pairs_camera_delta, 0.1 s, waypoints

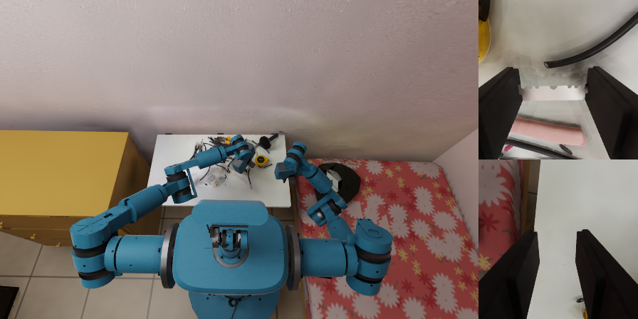R 238 100 1298, -1 49 87, -98 15 -9, 24. L 44 39 1405, 18 41 89, -53 80 -26, 41. Camera 1274, 1 -49 -87

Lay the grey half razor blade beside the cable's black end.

R: position x=+3 y=-1 z=+0 rotation rx=-0.1 ry=+0.1 rz=-0.5 grip=+1 | L: position x=+0 y=-1 z=+0 rotation rx=-0.2 ry=-0.2 rz=-0.3 grip=-3
